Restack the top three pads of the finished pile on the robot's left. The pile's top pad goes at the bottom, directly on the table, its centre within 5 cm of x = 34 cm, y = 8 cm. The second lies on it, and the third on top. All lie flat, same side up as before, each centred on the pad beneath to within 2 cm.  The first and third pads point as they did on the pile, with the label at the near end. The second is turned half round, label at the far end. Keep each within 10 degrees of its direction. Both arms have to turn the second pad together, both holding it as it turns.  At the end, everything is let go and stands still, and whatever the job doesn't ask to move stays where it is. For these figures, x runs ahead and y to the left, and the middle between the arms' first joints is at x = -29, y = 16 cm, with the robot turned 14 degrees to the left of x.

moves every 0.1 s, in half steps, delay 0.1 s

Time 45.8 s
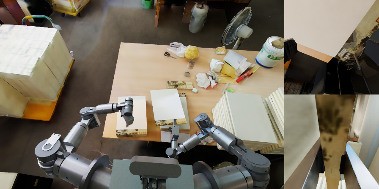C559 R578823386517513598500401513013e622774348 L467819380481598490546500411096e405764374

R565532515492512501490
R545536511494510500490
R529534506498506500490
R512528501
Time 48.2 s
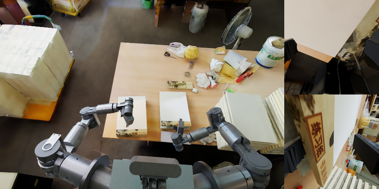C559 R589837383524553581502416554062e636768354 L467819380481598490546500411096e405764374

R498498450
R497474456510498499509e466502499
R495448464522498500509e454496502
R494442468524498500509
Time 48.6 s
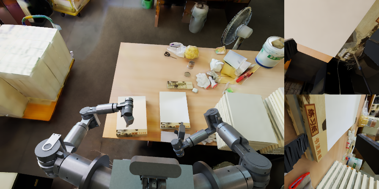C559 R589831374524546585502412547071e631769353 L467819380481598490546500411096e405764374

R495446466522500500507
R496462474514500499505
R497478484508498499500
R498490494
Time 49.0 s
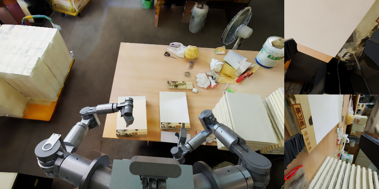C559 R588822369524535590501407536080e625769352 L467819380481598490546500411096e405764374

Re490494503
Re492492505
hold
hold
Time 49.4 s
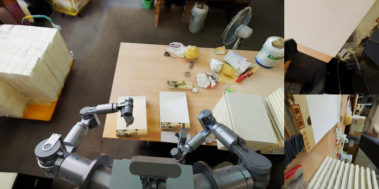C559 R588822369524535591501407536080e623769352 L467819380481598490546500411096e405764374

hold
hold
hold
hold
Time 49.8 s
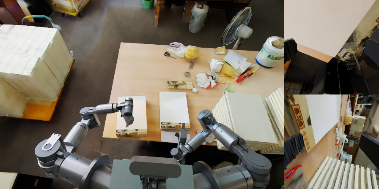C559 R588822369524535591501407536080e623769352 L467819380481598490546500411096e405764374

hold
hold
hold
hold
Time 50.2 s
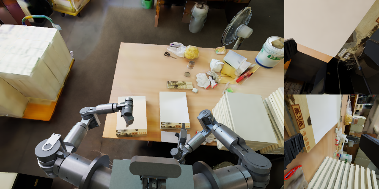C559 R588822369524535591501407536080e623769352 L467819380481598490546500411096e405764374

hold
hold
hold
hold
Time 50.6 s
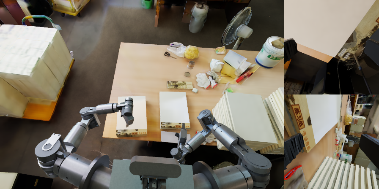C559 R588822369524535591501407536080e623768352 L467819380481598490546500411096e405764374

done
